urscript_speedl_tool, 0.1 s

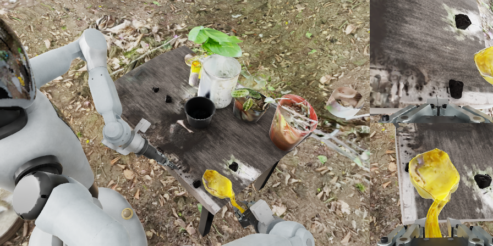R 188 931 327, -24 77 59, 82 -15 54, 28. L -31 990 500, 70 70 -12, 48 -59 -65, 0. Camera 1048, 0 81 59, 100 0 0

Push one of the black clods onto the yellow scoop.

speedl(in_tool([-0.039, -0.023, 0.012, 0.05, 0.01, -0.09]), a=5) # right
rq_move(255) # right
speedl(in_tool([-0.003, 0.001, 0.022, -0.02, -0.02, -0.04]), a=5) # left
rq_move(255) # left
